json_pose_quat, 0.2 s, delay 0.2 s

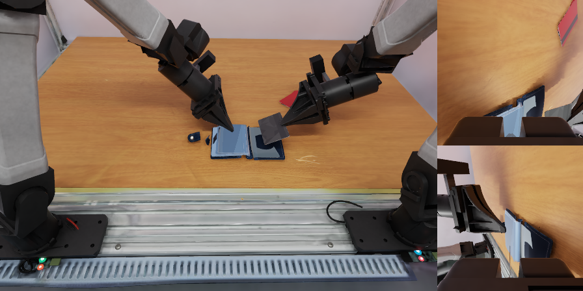R 225 -135 64, -1 91 -42, -4 -42 -91, 0. L 247 -15 32, -3 -69 -73, 0 -73 69, 0. Camera -196 31 425, 70 -3 -71, -3 -100 2
{"right": {"position": [0.225, -0.135, 0.064], "rotation": [0.539, -0.842, 0.015, 0.016], "gripper": 0.000}, "left": {"position": [0.247, -0.015, 0.032], "rotation": [0.370, 0.929, -0.007, -0.012], "gripper": 0.000}}

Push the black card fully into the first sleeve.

{"right": {"position": [0.225, -0.134, 0.064]}, "left": {"position": [0.247, -0.013, 0.032], "rotation": [0.376, 0.926, -0.011, -0.017]}}
